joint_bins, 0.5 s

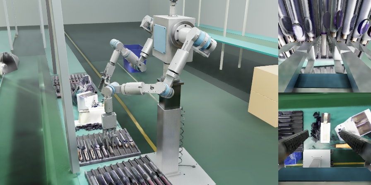R joints 123 -99 -105 -97 -6 107 15, 468 -160 239, 42 1 -91, 0 -100 -1, 93. L joints -121 -84 144 -63 -29 80 46, 494 268 35, 0 1 -100, -100 -2 0, 21. Torso joints 166. Base. Camera 774 1719 920, -29 -89 -34, -95 30 0

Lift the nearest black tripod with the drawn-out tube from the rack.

128 128 128 128 128 128 128 254 129 129 128 126 129 127 127 0 128 128 128 129
